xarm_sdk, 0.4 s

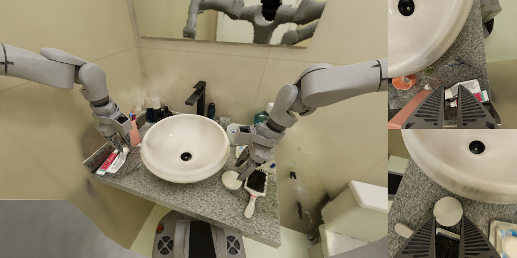R 155 -155 68, 2 27 -96, 100 -10 0, 56. L 254 329 106, 12 0 -99, -86 50 -10, 31. Base. Camera -226 26 594, 78 0 -63, 0 -100 0
right.set_servo_cartesian([155.4, -155.1, 68.4, -179.8, -15.5, 84.5])
right.set_gripper_position(396)
left.set_servo_cartesian([254.4, 328.7, 106.3, -174.0, 3.8, -119.8])
left.set_gripper_position(216)
base.move(0.0, 0.0, 0.0)

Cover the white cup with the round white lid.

right.set_servo_cartesian([150.8, -153.7, 66.2, -179.5, -15.9, 83.0])
right.set_gripper_position(411)
left.set_servo_cartesian([254.5, 328.6, 106.5, -174.0, 3.8, -119.8])
left.set_gripper_position(212)
